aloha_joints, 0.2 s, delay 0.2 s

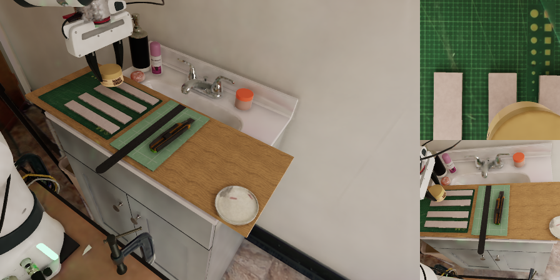R joints -6 0 31 -140 -6 140 -12, 440 197 92, 1 -2 -100, 100 -3 1, 69. Camera -36 -420 533, 63 34 -70, 53 -85 7
[-0.101, -0.004, 0.544, -2.438, -0.112, 2.452, -0.211, 0.84]

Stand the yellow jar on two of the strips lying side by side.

[-0.102, 0.103, 0.539, -2.409, -0.168, 2.514, -0.168, 0.66]
